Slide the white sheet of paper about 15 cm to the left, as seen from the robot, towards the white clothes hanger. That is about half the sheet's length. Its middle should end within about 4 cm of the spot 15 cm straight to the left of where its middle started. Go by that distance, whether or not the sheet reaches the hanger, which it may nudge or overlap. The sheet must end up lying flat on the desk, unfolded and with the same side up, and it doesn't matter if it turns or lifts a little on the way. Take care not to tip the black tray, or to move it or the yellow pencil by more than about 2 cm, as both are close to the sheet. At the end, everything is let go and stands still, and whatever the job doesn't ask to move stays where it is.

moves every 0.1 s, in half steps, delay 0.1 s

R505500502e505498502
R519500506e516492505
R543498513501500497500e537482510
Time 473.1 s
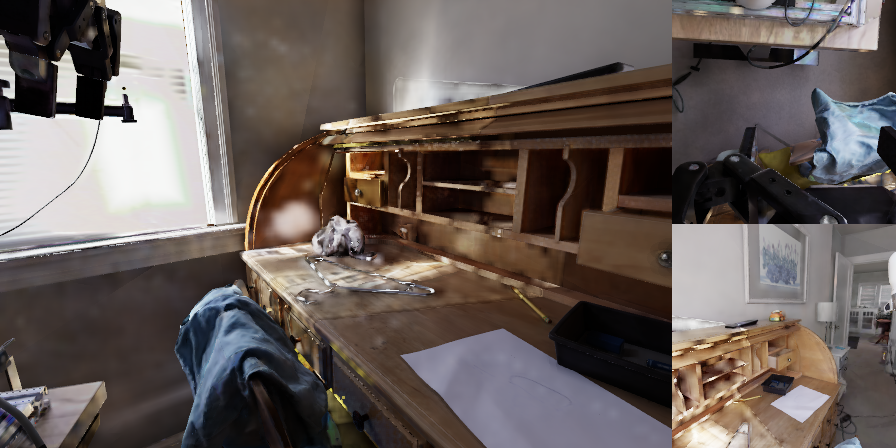C513 R444494324475597499474494596088e350422285

R574498523e564470518
R605498534502498495500e596460525
R635504543502498495500e626454534
R661514549502498495500e654454541
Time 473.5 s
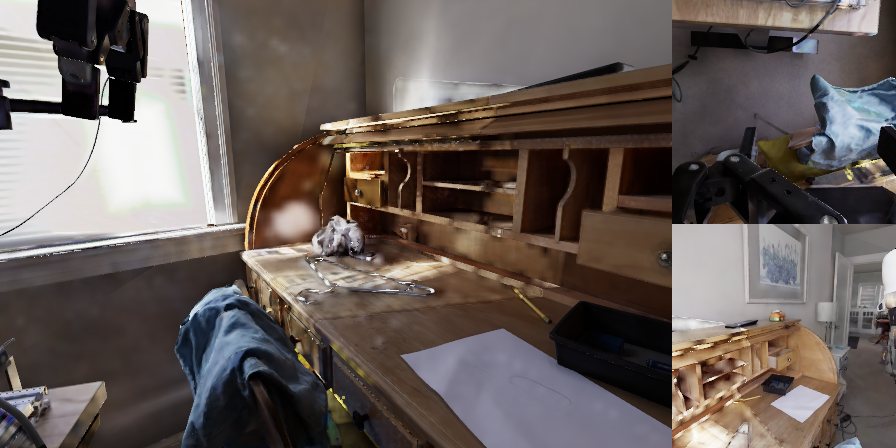C513 R453494327478598501474494596088e356419287

R683528553502496495500e679458549
R702544554e699470556
R715564556500496496500e714486564
R725584558499496494500e723504568
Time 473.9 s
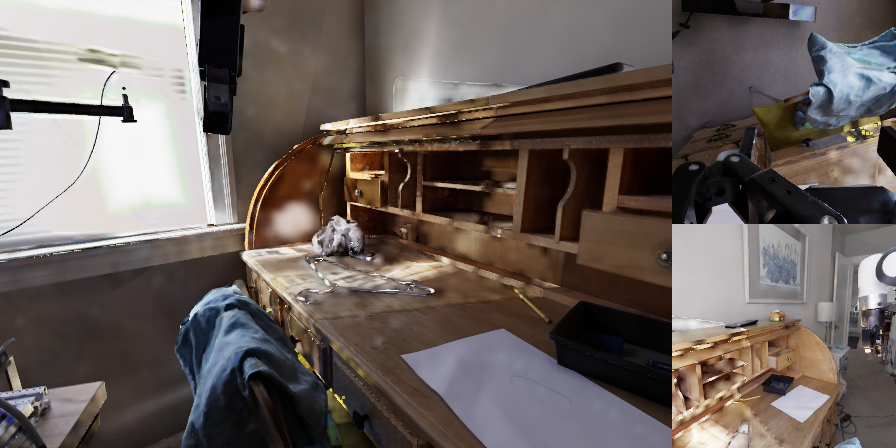C513 R476498335483598503474492596088e377414292

R730606559498494492500e727526570
R727624559496494493500e726550573
R722642557495494491500e719572572
R713656553495494491500e707592572
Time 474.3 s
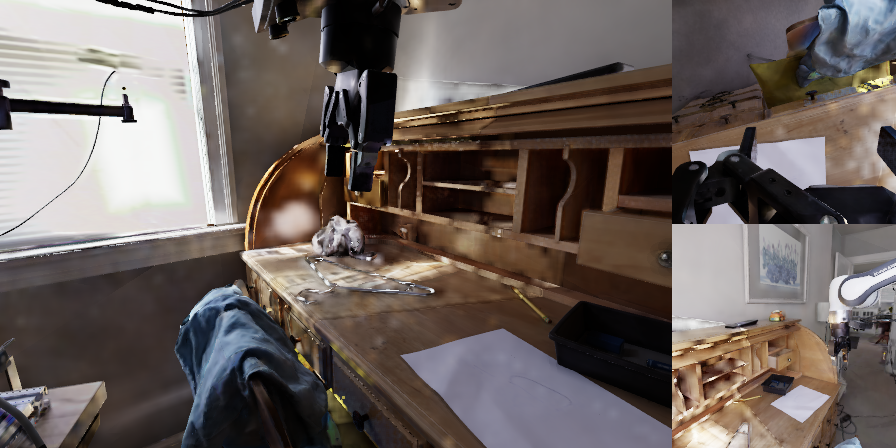C513 R506514344487599504473493596088e405417301

R698668547496494488500e692608569
R682674542496494488500e672620566
R663674537495492487500e652628558
R644668531493492488500e632630554
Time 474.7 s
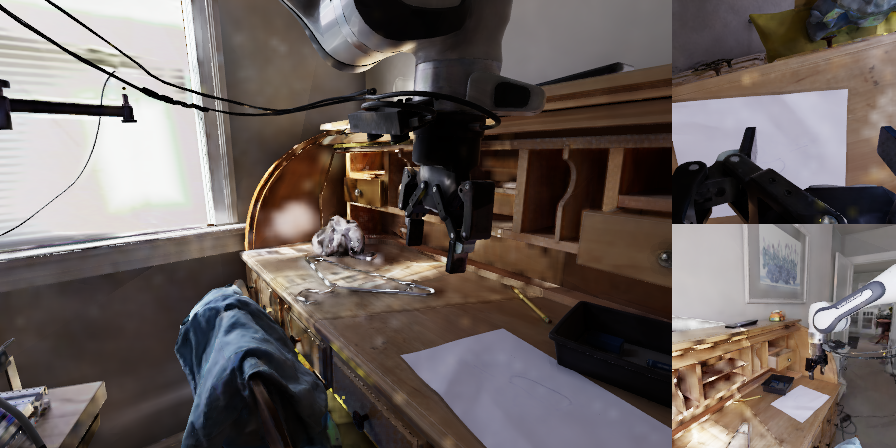C513 R531540351492600504472494596088e431430310

R625656525493492488500e610628547
R606638520494492489500e590618540
R588616516494492489500e570604533
R572588511495494491500e552584524
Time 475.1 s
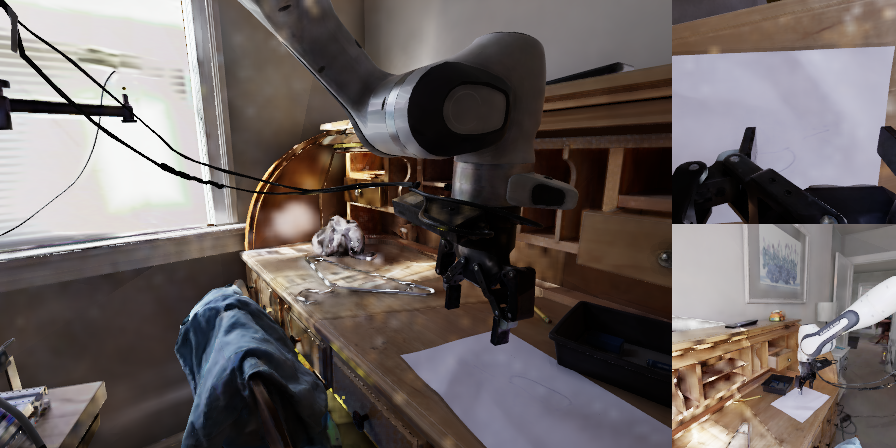C513 R546564354496600502470497595088e447446316

R556554506496494493500e535560518
R540524503496496493500e520536512
R531504499497496495500
R524494498497496495500
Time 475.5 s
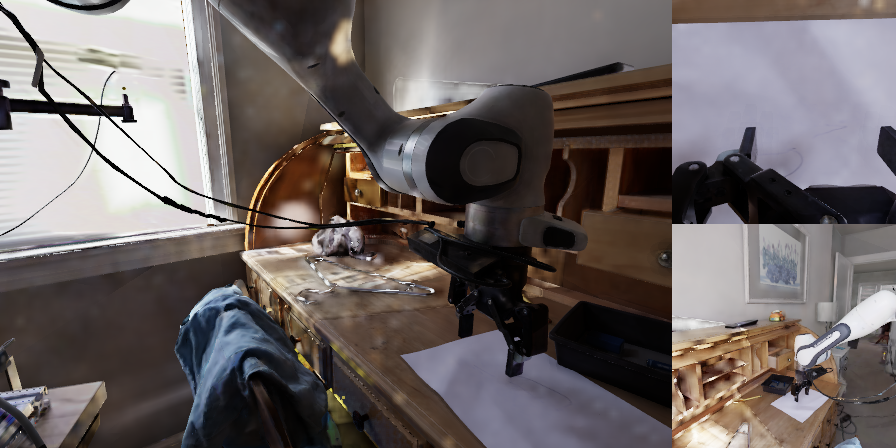C513 R551574356498600502469498595088e452454318

R519492497497496495500
R516494496495496496500
R515496494496496497500
R514498497
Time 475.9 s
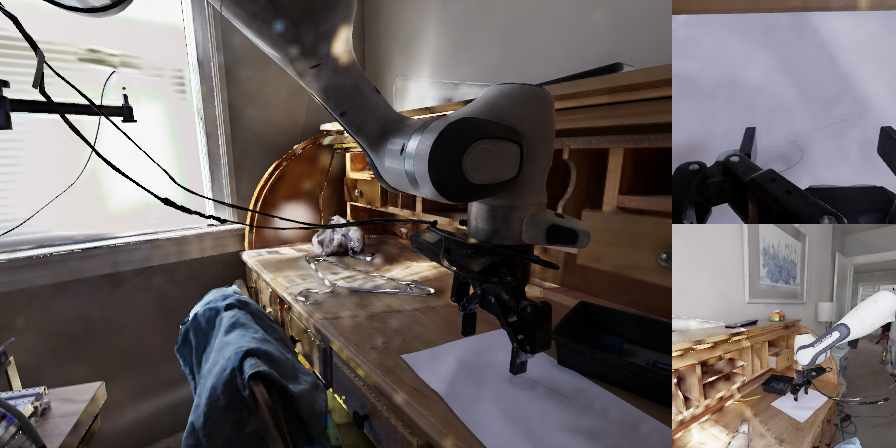C513 R552574356499600501468498595088e452455319

R508500498
R504502498
hold
hold
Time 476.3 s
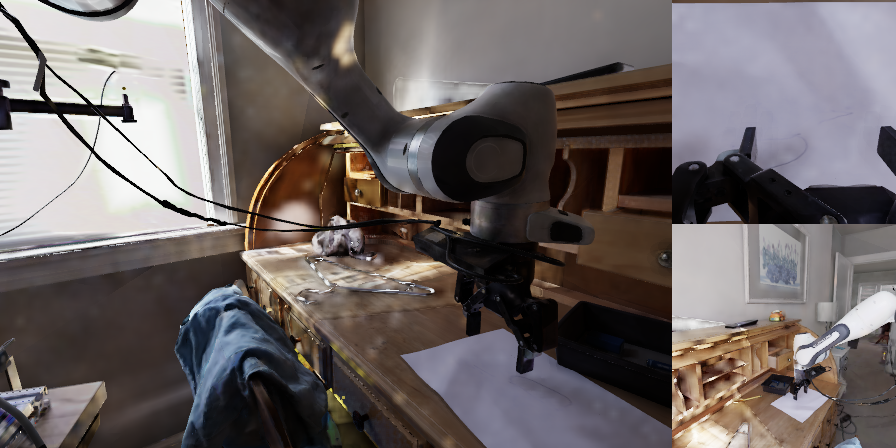C513 R554573355500600500467500594088e453455319

hold
hold
hold
hold
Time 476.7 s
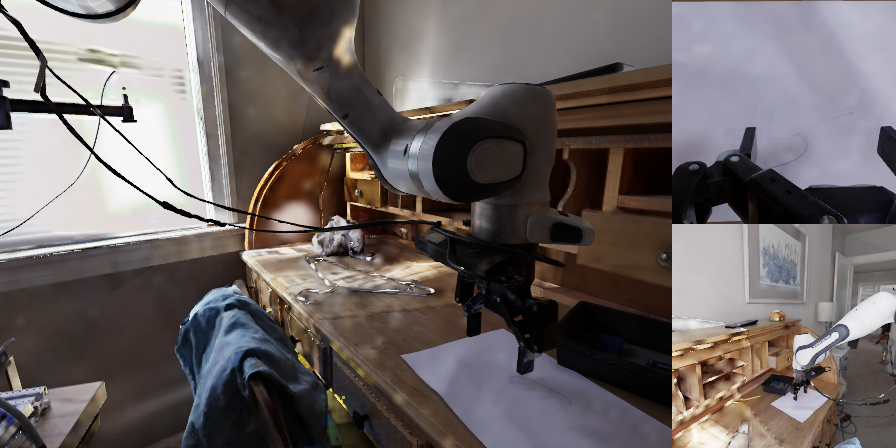C513 R554574356500600500467500594088e453456319

hold
hold
hold
R524512510
R544524519
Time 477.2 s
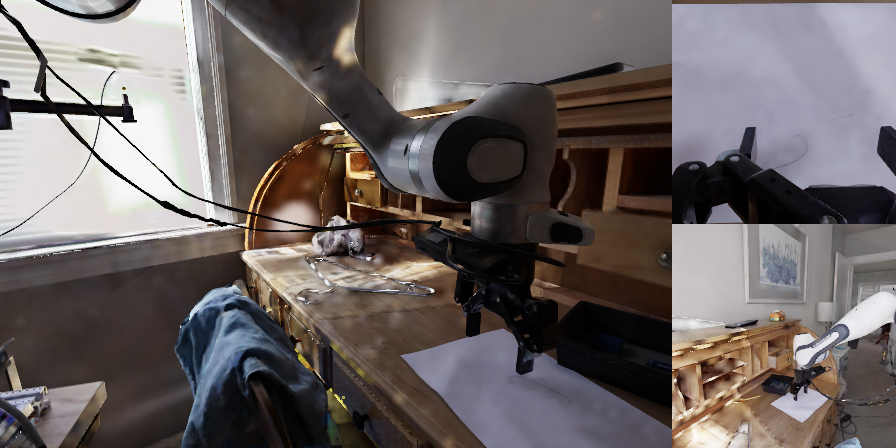C513 R554574355499600500467500594088e453457319

R562534526
R560540527
R554546523
R544546519
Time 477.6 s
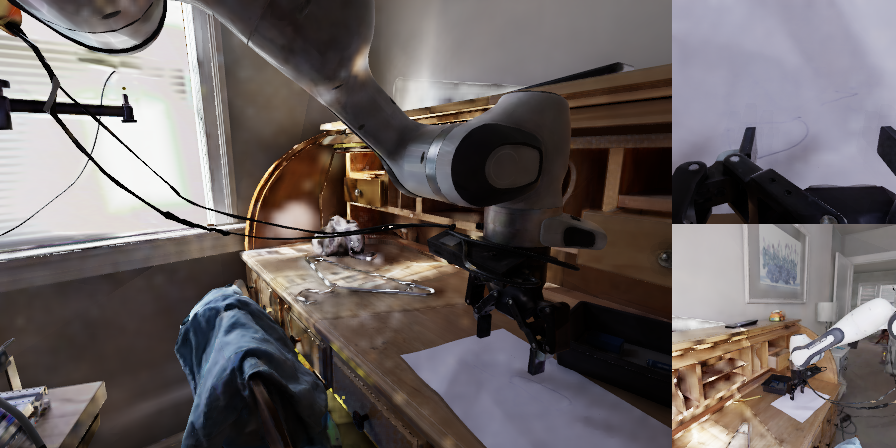C513 R560576358499600500467500594088e456464320

R536540517
R531534515
R525526512
R519522510
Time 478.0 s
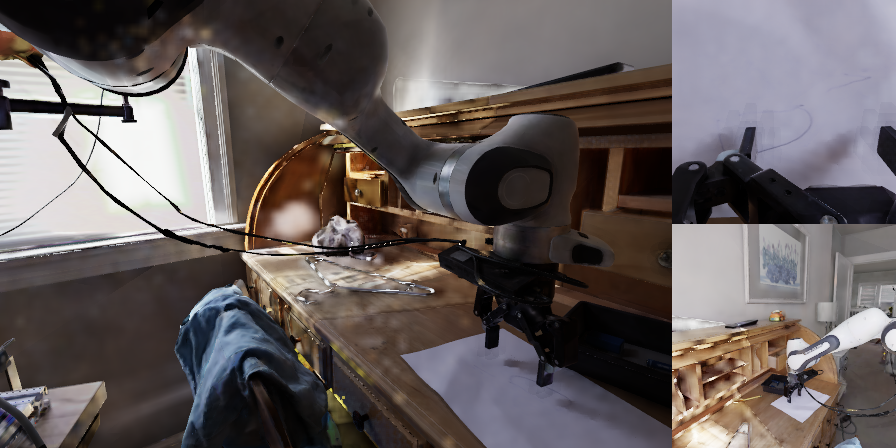C513 R564582359499600500467500594088e459472321

R511520508
R507518505
R503518505
R503518505
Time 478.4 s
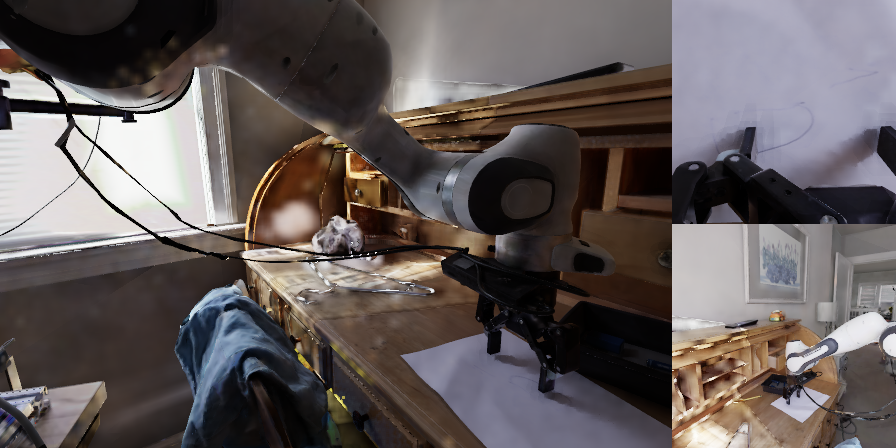C513 R564585360499600500466500594088e460476322

R505514504
R506510506
R506508506
R506508506
R506508506
R506508506
R506508506
R505508504
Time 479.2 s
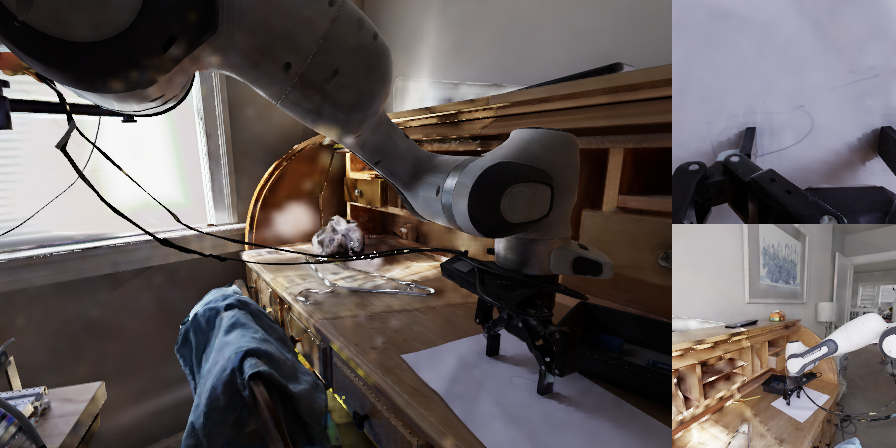C513 R564586360498600500466500594088e460477322

R505508504
R505508504
R504508503
R504508503
R504508503
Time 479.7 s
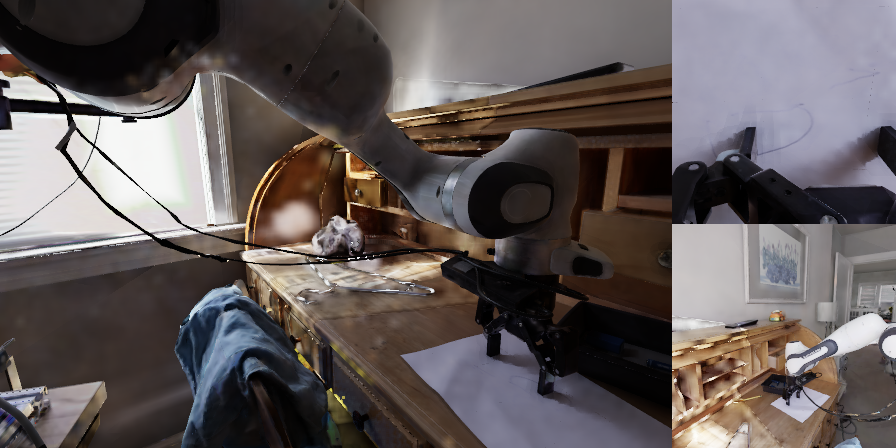C513 R565586360499600500467500594088e460477322

R504508503
R503508501
R501508502
R501508502
R501508502
R501508502
R501508502
R496506502
R492504502
R486502503
R480502504
R474500507
R466500509
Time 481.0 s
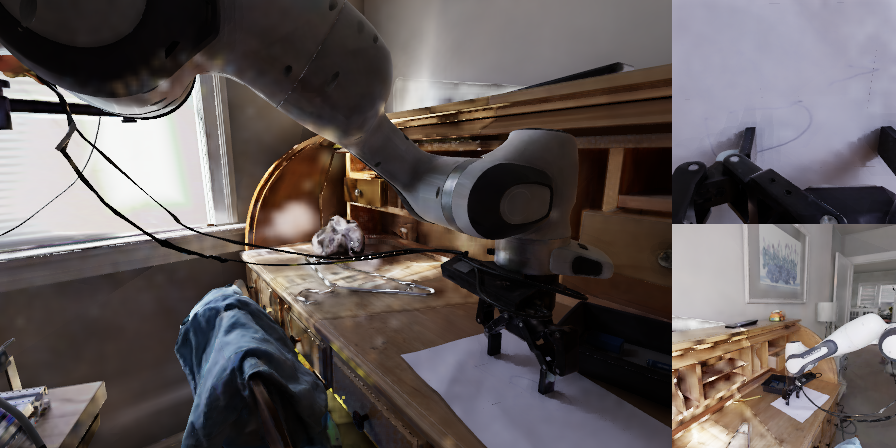C513 R565586361500600500467500594088e460477322

R461500512
R454500516
R447500520
R441500525
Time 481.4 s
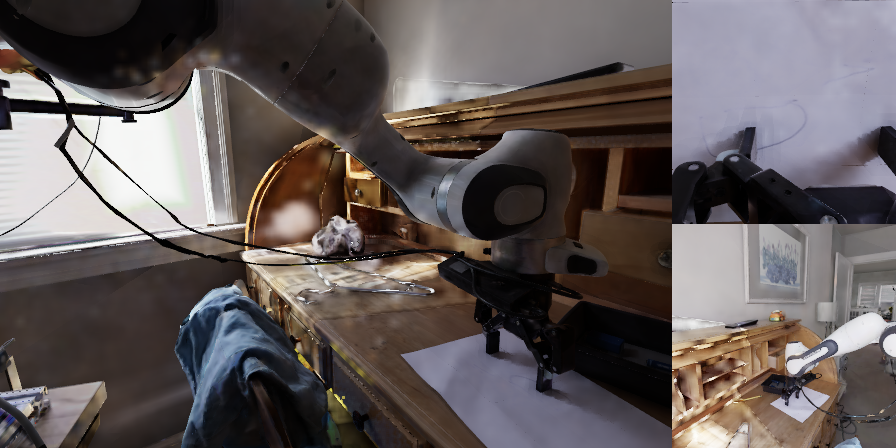C513 R565586362502600501467500594088e460475323

R437500530
R433500536
R430502547498500505500
R427504558498500505500
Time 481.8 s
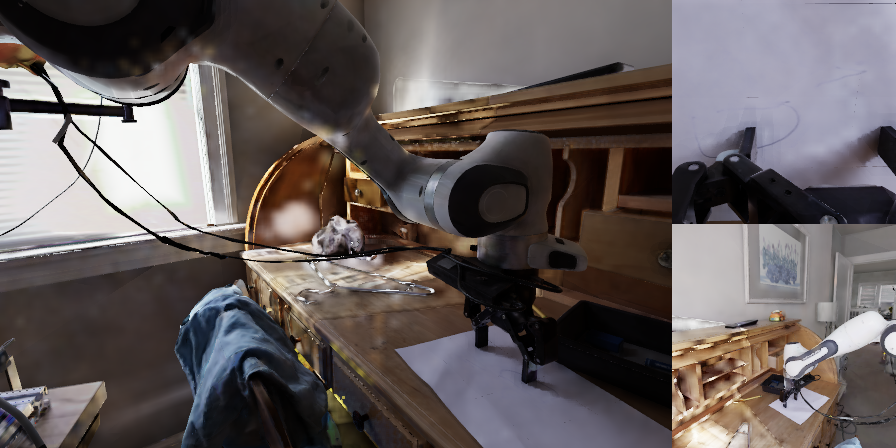C513 R562586367502600501467500594088e458474325

R425506571498500505500
R425506579499500507500
R435506560499500507500
R438506561499500507500
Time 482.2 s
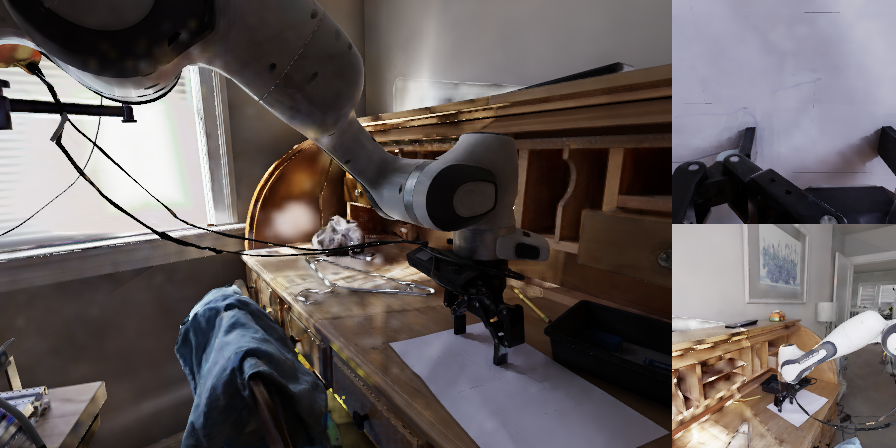C513 R557586378503600501467500594088e456473329

R442506557499502507500
R448506551499502507500
R451506547498500505500
R455506543498500505500
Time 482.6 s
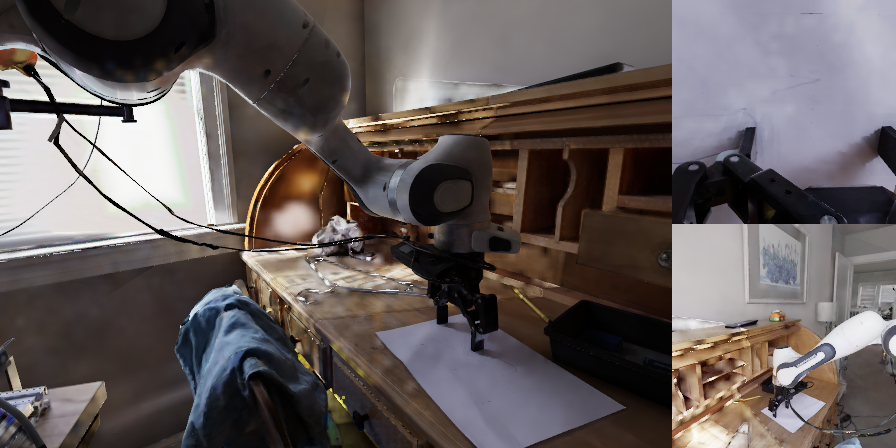C513 R552586387503600501467500594088e454473333

R461506537498500505500
R466506530498502505500
R469506523498502505500
R475506513499500507500
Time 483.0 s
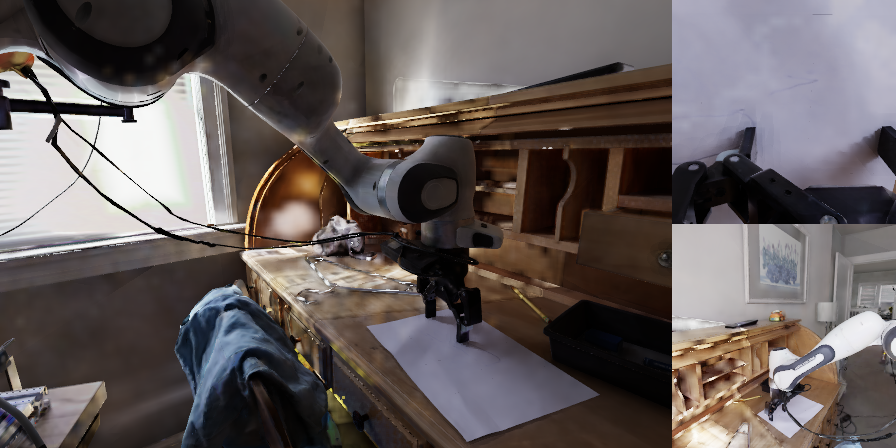C513 R549586393503600501467500594088e453473335

R477506512499500507500
R477506512499500507500
R476506518499500507500
R473506521499500507500
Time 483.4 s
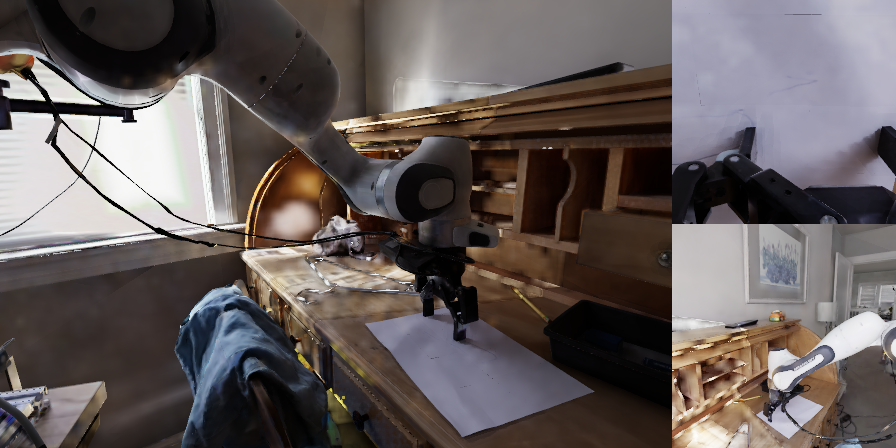C513 R548586394503600501467500594088e452473336

R472506520499500507500
R474506514498502508500
R475506509498502508500
R477506503498500508500
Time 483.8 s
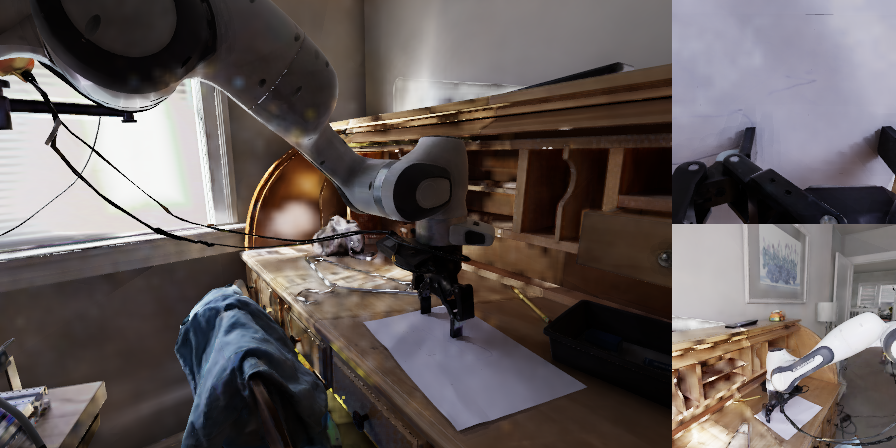C513 R547586397503600501467500594088e452474337

R479506503499500507500
R478506501498500505500
R479506500498500505500
R479506500498500505500
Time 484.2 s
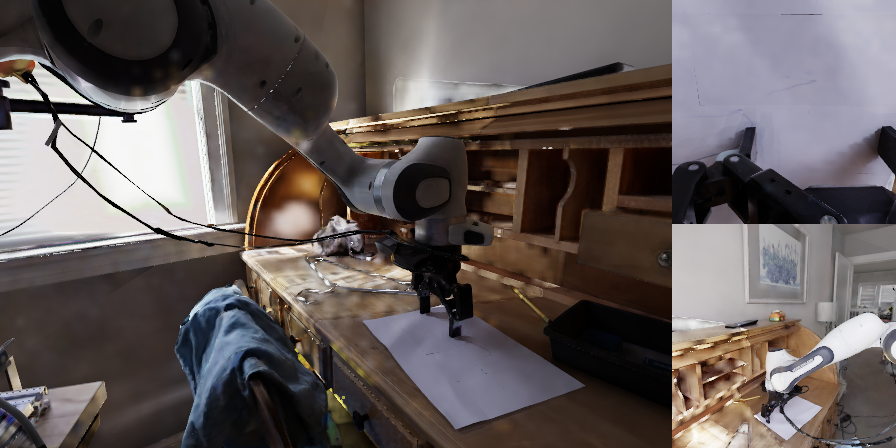C513 R547586397502600501467500594088e452474337

R481506499498500505500
R481506499498500505500
R481506499498500505500
R481506499498500505500
R483506498
R483506498
R483506498
R483506498
R485506497
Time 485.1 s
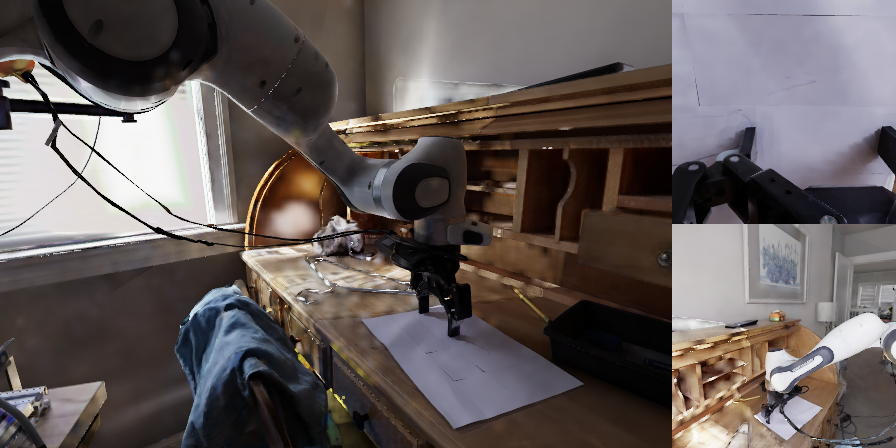C513 R547586397502600501467500594088e452474337

R485506497
R485506497
R486506496
R486504496
R487504498
R487504498
R487504498
R487504498
R489504497
R489504497
R489504497
R489504497
R484504504
R478504514
R471504530
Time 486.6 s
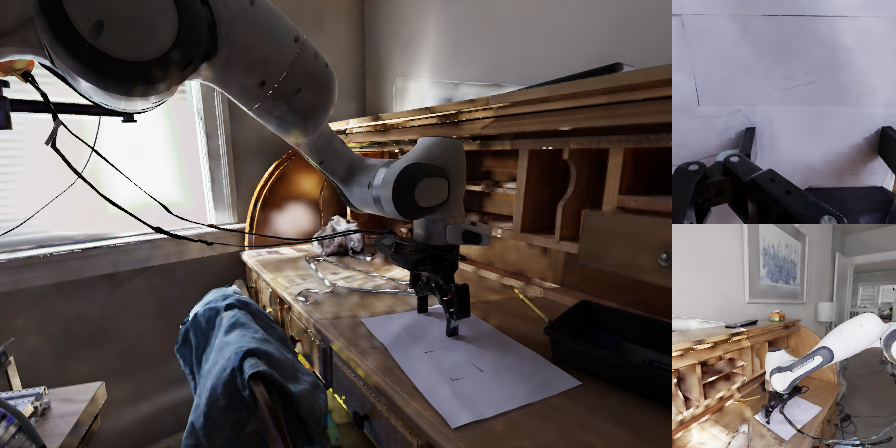C513 R546586398501600500467500594088e452474337

R464504542
R466504541
R472506536
R482506521
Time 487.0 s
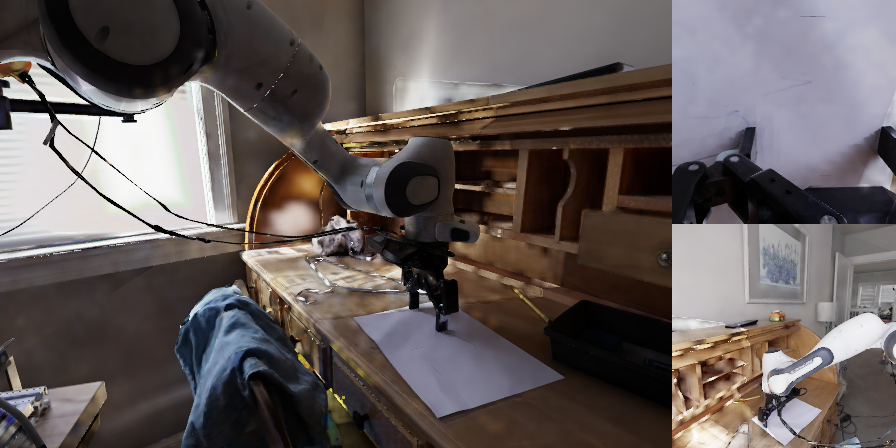C513 R542586403501600500467500594088e451474339

R490504510
R495494503
R496484502
R487458498
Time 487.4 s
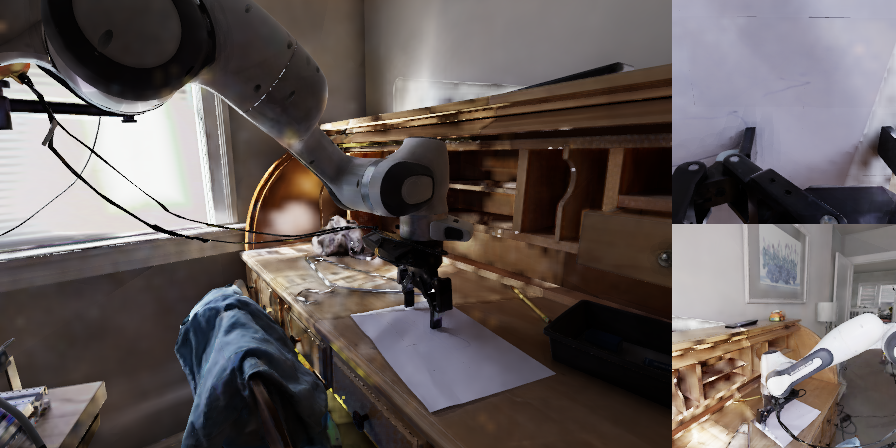C513 R541586405500600500467500594088e450474340

R479432491
R458404477
R439378458
R424370443
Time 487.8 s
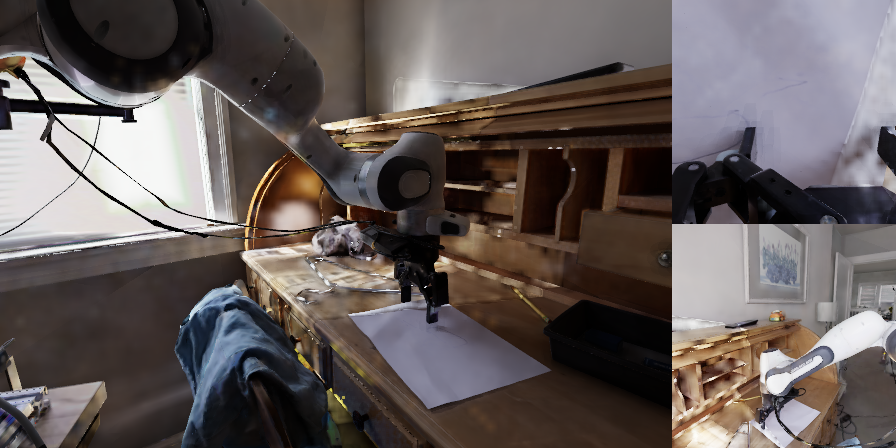C513 R539582406500600500467500594088e449471340

R414374433
R429404441
R448436451
R468460463
